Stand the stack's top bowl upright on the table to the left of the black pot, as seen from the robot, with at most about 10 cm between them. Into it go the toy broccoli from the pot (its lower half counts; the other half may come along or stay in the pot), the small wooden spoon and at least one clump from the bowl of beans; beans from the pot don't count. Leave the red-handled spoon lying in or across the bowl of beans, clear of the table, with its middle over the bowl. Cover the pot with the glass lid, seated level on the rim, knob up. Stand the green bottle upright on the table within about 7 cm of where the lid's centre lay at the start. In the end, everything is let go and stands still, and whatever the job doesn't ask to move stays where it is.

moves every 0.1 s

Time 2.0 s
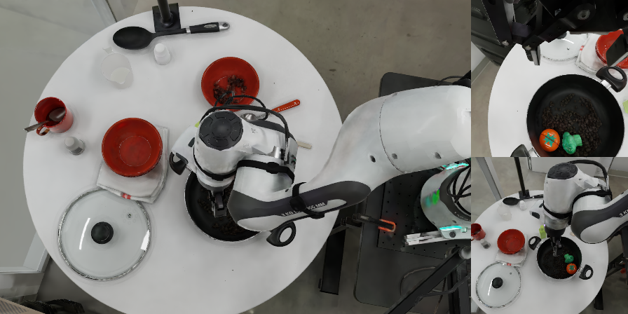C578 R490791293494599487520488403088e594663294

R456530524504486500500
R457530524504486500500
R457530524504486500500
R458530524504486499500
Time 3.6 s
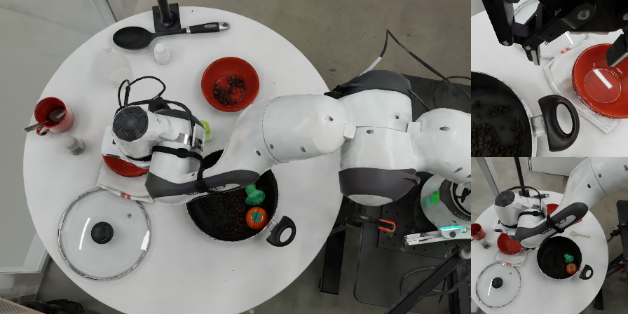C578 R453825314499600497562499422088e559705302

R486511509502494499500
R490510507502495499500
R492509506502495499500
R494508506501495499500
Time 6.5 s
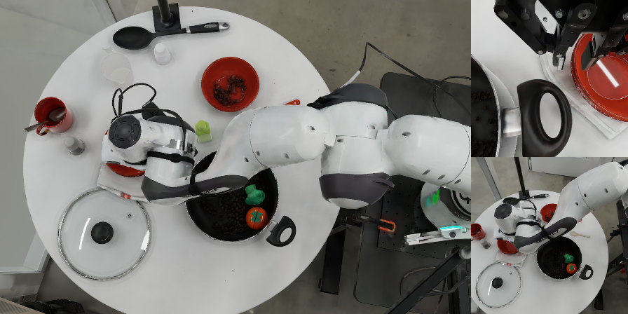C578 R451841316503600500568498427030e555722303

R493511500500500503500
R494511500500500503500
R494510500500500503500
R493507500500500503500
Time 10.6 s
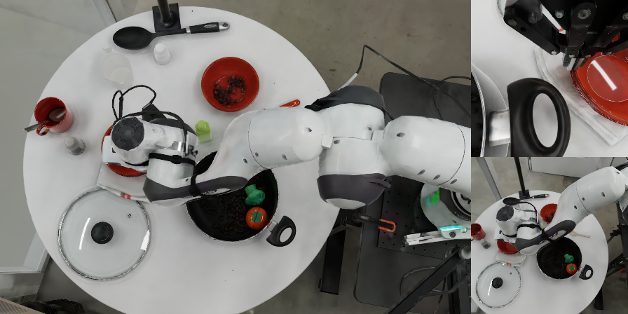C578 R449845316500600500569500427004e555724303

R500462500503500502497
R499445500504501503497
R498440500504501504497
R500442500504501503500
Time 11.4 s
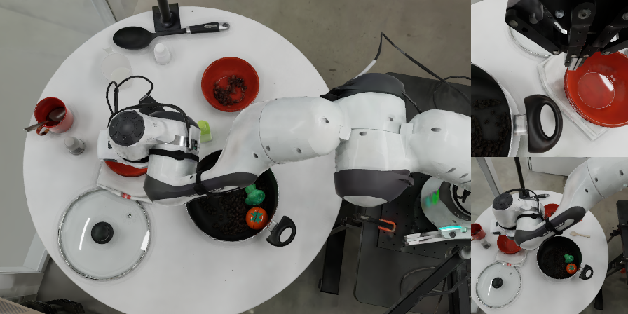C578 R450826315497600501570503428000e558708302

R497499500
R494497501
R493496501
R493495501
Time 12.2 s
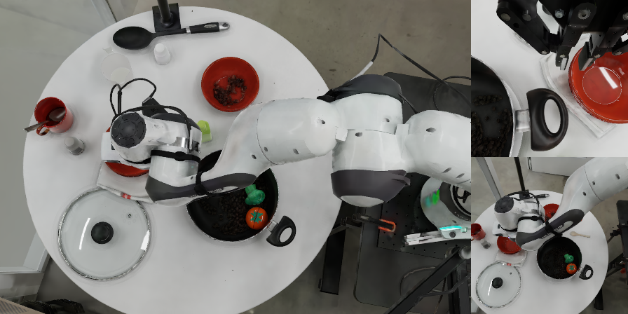C578 R452831316499600501570501428027e558711302

R484529503499502501507
R483524502
R483520501
R483516501
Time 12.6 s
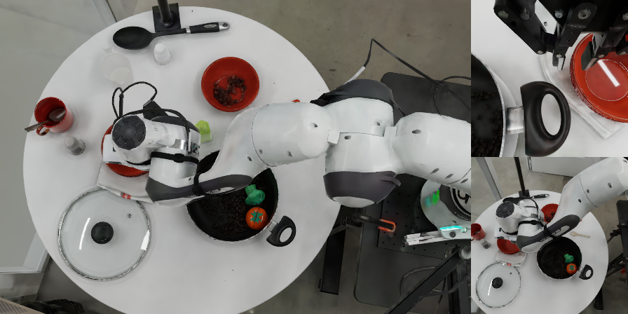C578 R451838316500600501569501428030e556717303

R484514500
R485512500
R486511500
R487511500
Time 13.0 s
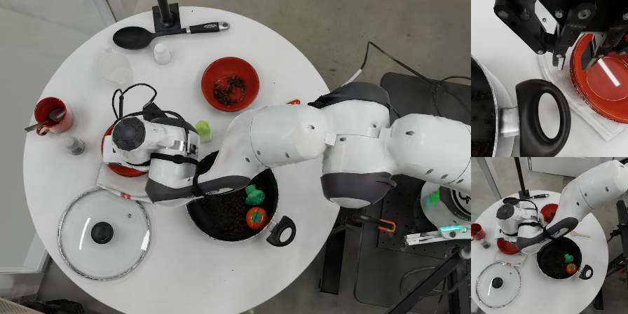C578 R450841316500600501569501428030e556720303

R487512500
R487509500
R487507500
R487504500
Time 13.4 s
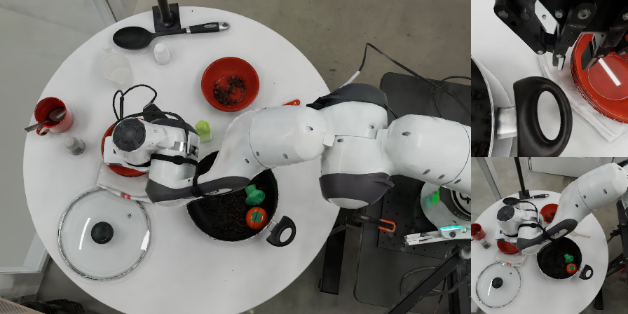C578 R450843316500600501569501428030e555722303

R487503500
R488501500
R489498500
R491496499
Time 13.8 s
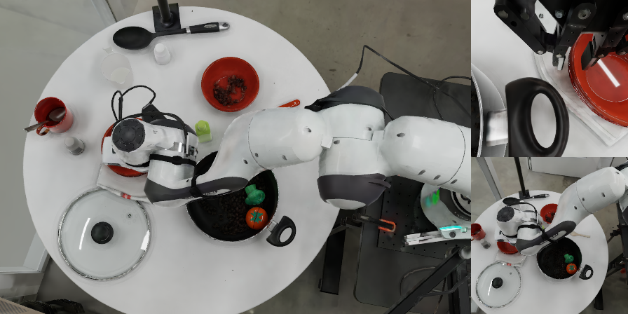C578 R448845317499600501569501428030e555725303

R494495499
R498496499500501499470
R501498499500501498470
R503499499500500498474
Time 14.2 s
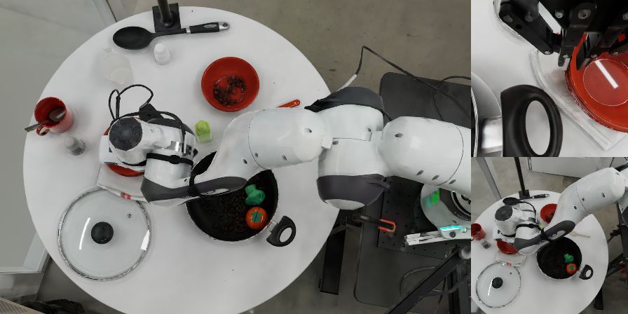C578 R447844316498600500568501427011e555726303

R502500499500500499484
R502500500500500500494
hold
hold
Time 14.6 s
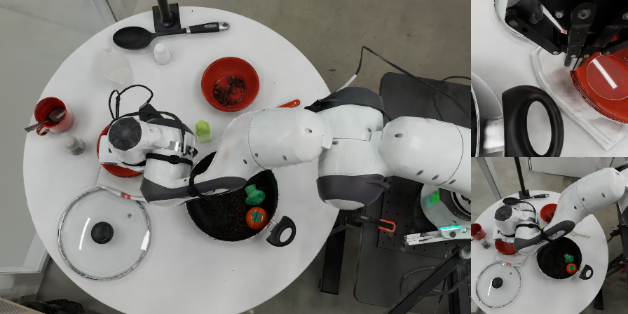C578 R447844316499600500568501427000e555726303

hold
hold
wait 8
R501499501500500500516
R501499501500500500516
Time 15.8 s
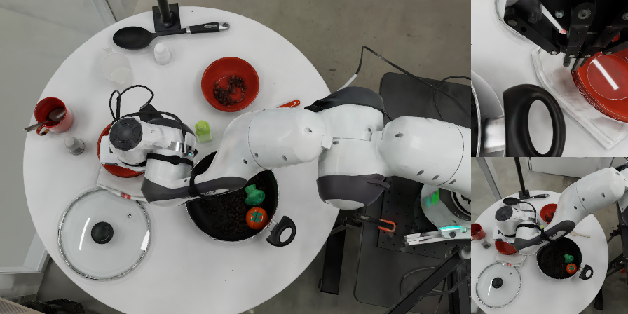C578 R447844316499600500568501427008e555726303

R500499501500500500513
R499498501
R498497501
R498497501
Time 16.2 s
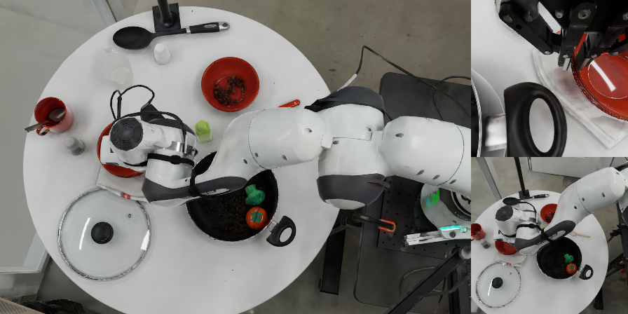C578 R448844316499600500568501427016e555726303

R498498500
hold
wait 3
R502503500
R504505499500500499500
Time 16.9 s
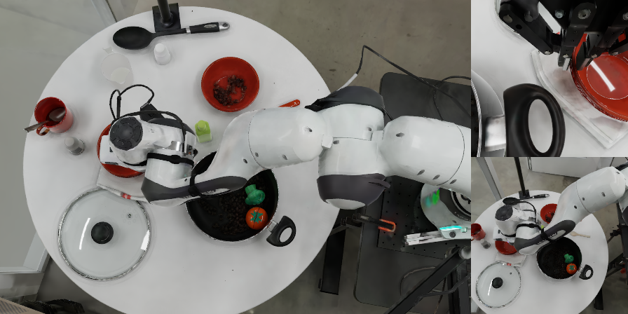C578 R447844316499600500568501427016e555726303

R507506499
R507507499500500498500
R505505499
R503503500
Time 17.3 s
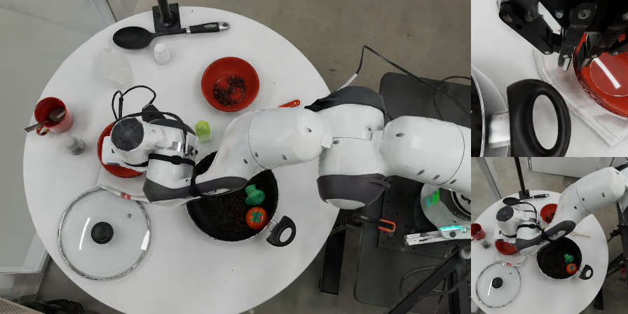C578 R449845316500600500568500427016e555726303

R503503500
R503503500
R503503500
R502502500
R502502500501500500484
R501501500501500500484
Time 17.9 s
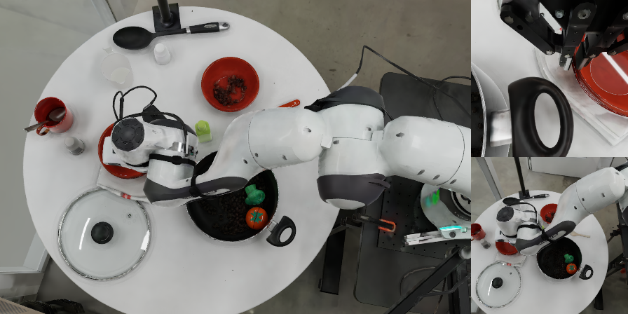C578 R449846316500600500568500427009e555726303

R501501500501500500487
hold
hold
hold
hold
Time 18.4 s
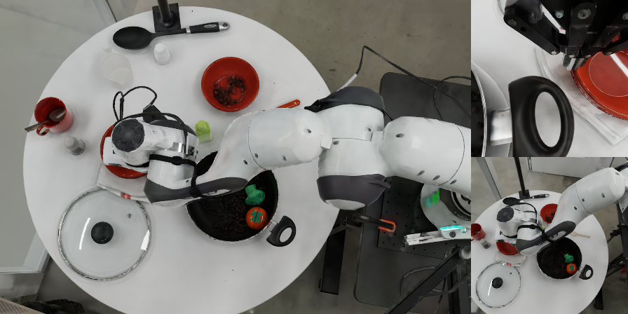C578 R450846316501600500568500427004e555726303

hold
hold
hold
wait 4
R499493500
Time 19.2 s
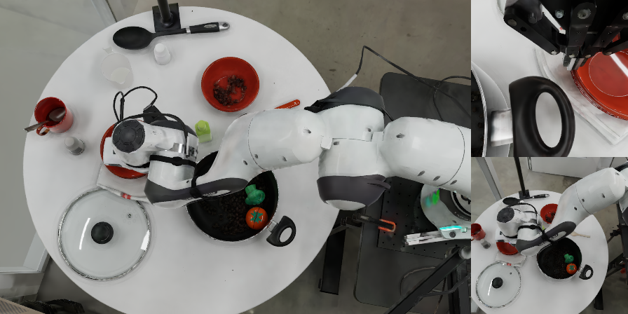C578 R450846316500600500568500427004e555725302

R499486500501500501497
R498475500502500502497
R498465501502499502497
R499448502503499503497
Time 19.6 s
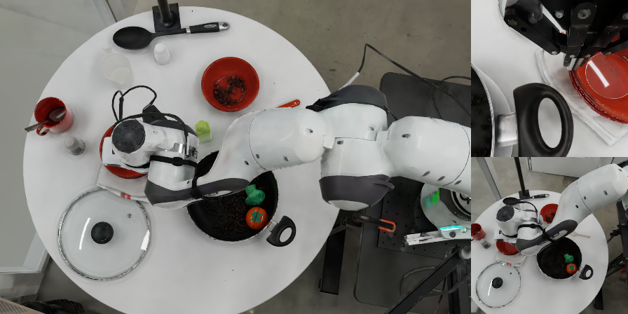C578 R449841315499600501568502427003e555720302

R499434503504499503497
R501446503503500502498
R503463502
R505482502
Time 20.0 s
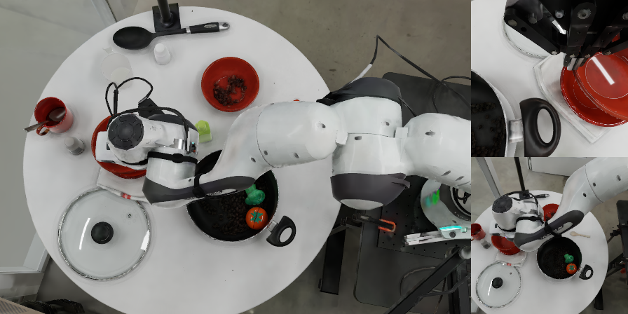C578 R448827315496600503568505427003e558710301

R504494503
R502497504
R499496503
R497495502
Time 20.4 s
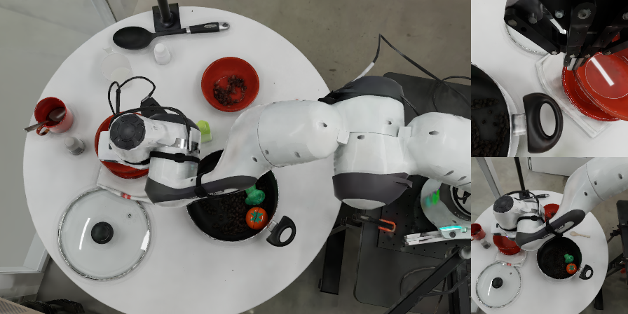C578 R450827316497600504568505427003e558708301

R497495500
R497497500
R498499500
hold
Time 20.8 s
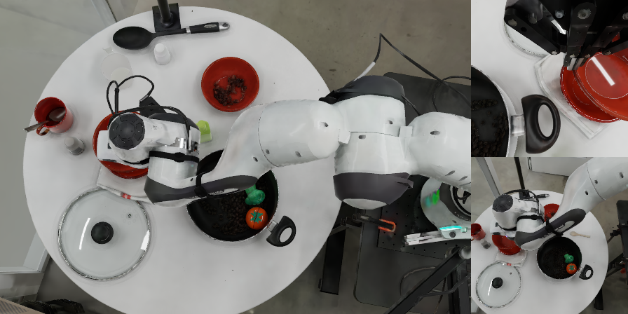C578 R449826316496600504568505427003e558708301

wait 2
R502486500500496500498
R504471500500493500498
R518461487500487500498
R534456473499483499498
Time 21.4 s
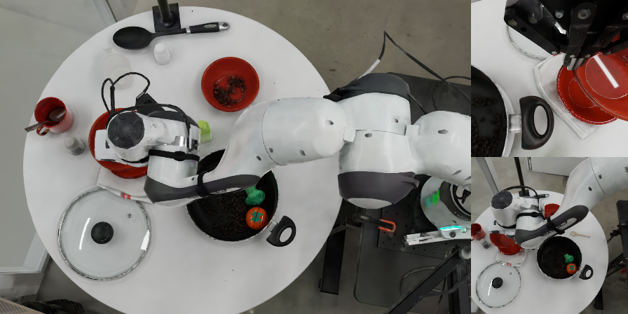C578 R449819316495600505572507431003e560703300

R544467462499483498498
R547479457499484498498
R545491458499486500498
R543497460498486500498
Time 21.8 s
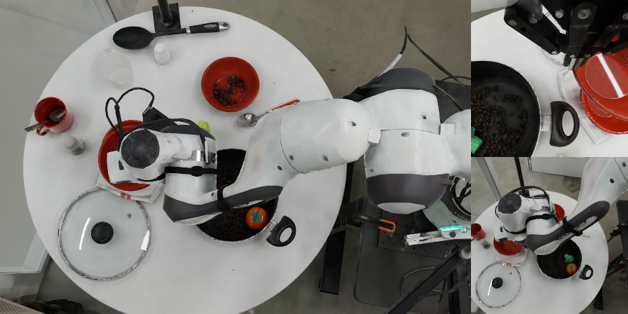C578 R460813304497600505581505442003e566690297

R542499462498487501498
R540498464498487501498
R538496464499487501498
R537495463499487502498
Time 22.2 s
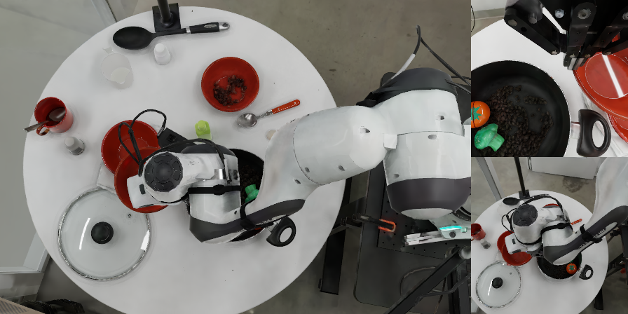C578 R471814293498600504587504451003e571683294

R536494463499487502498
R536495463499487502498
R535495464499487502498
R534495464498487502498
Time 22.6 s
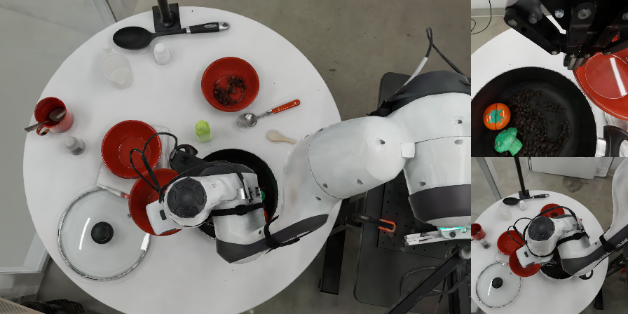C578 R481814281497600503592504461003e576677291

R534495464498487502498
R533495464499487501498
R532495464499487502498
R532496463499487502498
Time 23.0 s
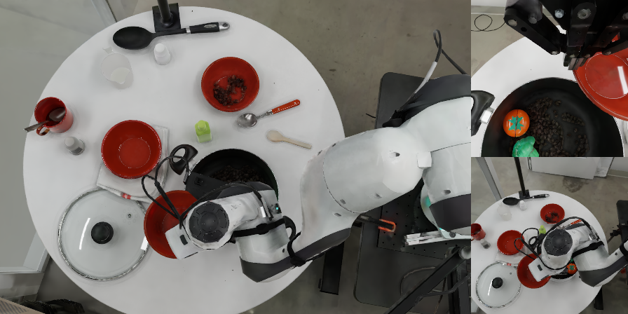C578 R491814270497600503596503471003e580673288

R531496463498487502498
R531496464498487502498
R530496464498487502498
R530496464499487502498
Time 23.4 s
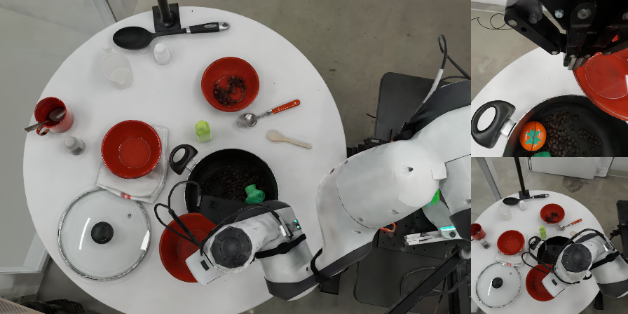C578 R501815259498600502598503482003e583671285

R529496464499487502498
R528501464499487502498
R528506464498486502498
R525509467498487502498
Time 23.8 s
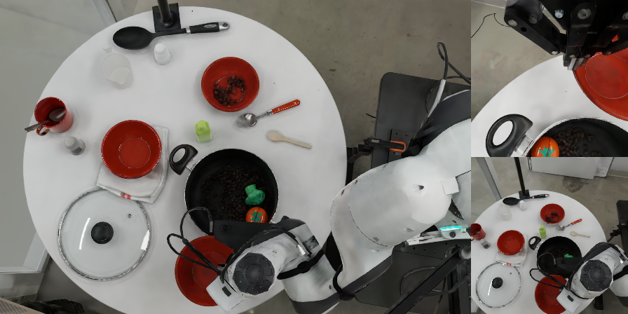C578 R510817248498600502600503495003e585669282

R518521477498487502498
R509532487498487502498
R503541493498488501498
R497548498498488501498
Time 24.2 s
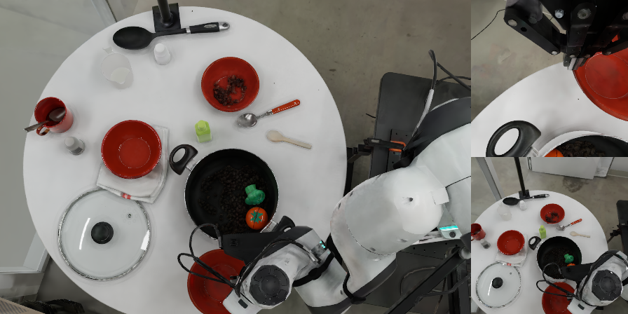C578 R516824244497600502600503506003e582672280

R493550501498489501498
R489547500498489501498
R486538498498491502498
R485532496498493502498
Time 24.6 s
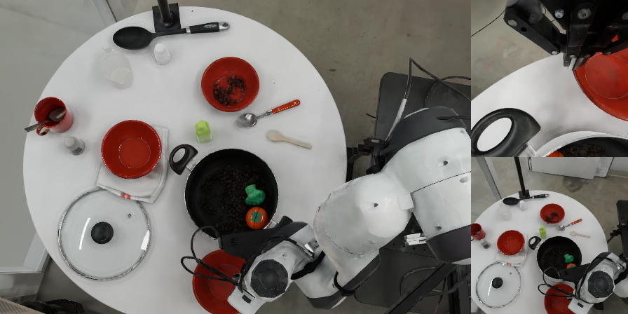C578 R518837246498600501599502514003e575679279

R485527495498495502498
R486523494498497502498
R487520494498497502498
R487516495498498502498
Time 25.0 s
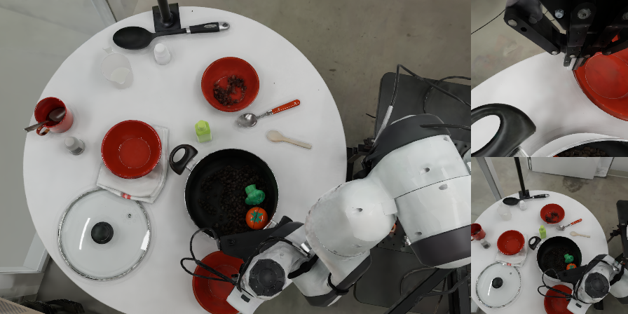C578 R517843246498600501599502516003e572684277

R488515495498498502498
R488514495498498502498
R488514495499498502498
R489515495499498502498
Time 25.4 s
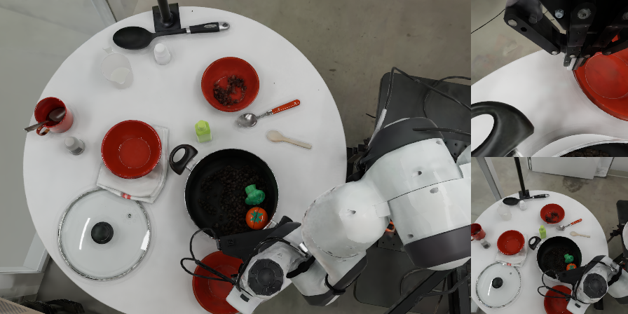C578 R517845246498600501599501516003e570686277

R489512495499498503498
R489509495498498503498
R489507495498498502498
R489505496
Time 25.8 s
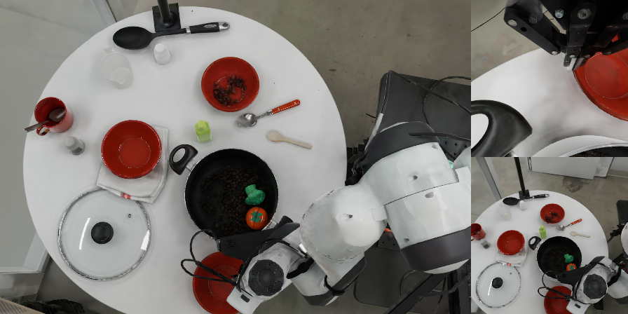C578 R517847246498600501599502517003e569687276

R489504496
R490504496
R491504497
R494504498499499501528
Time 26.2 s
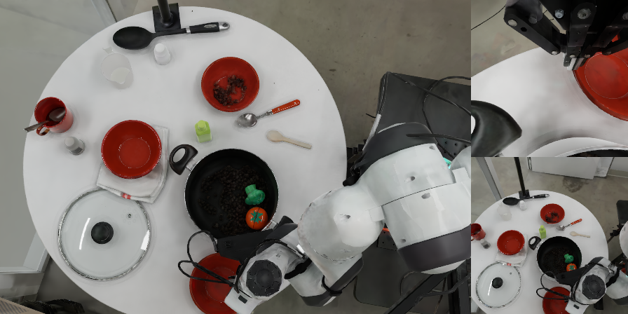C578 R515848245497600500598503517004e569688276

R497503499499499501528
R499501500500500500525
R501500501500500500515
R501499501500500500506
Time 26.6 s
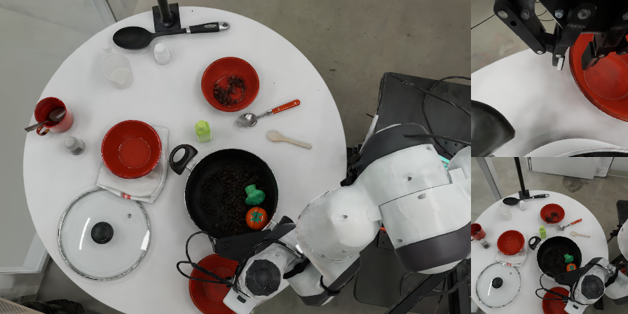C578 R514848244496600499598504518031e568689276

hold
hold
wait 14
R501484501500501500540
R501468501501502499540
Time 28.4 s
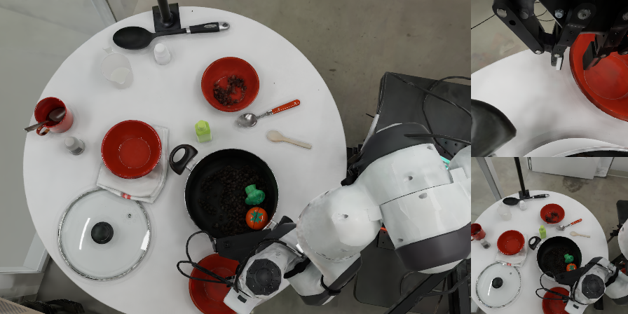C578 R514847245496600499598505518039e569688276

R501449502502509497540
R504435504503516493532
R505441516503520491523
R506451526503521491513
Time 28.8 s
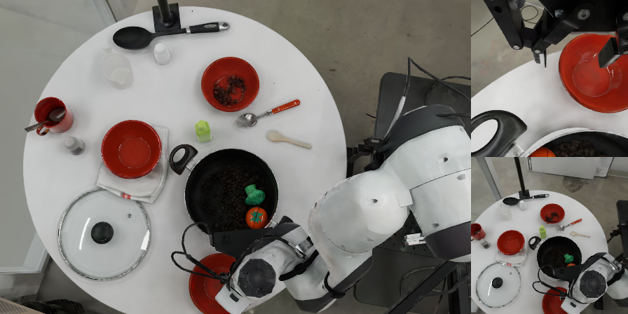C578 R512831247499600501600501506074e576678280

R506470538503521491500
R506485543503520491500
R505493542502519491500
R504497542502519491500
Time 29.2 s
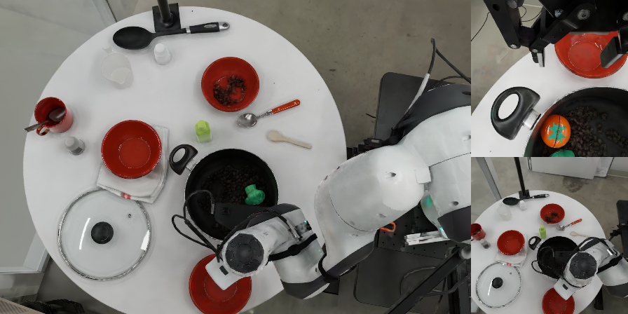C578 R512826262506600504599495488076e580673286

R502498542502519492500
R499498541502519492500
R497498540502519492500
R495497540502519492500
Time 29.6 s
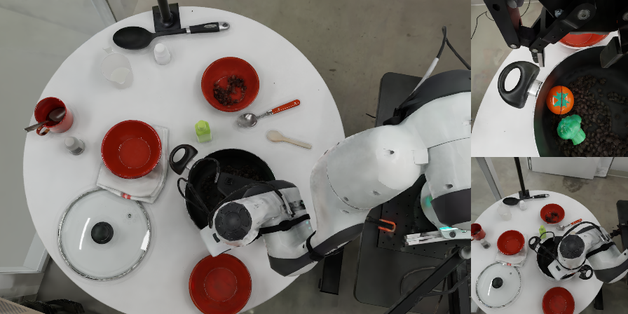C578 R513826277513599505595489471076e580673290

R494498539502518492500
R493499536501517492500
R493500530501516493500
R493502523500514494500
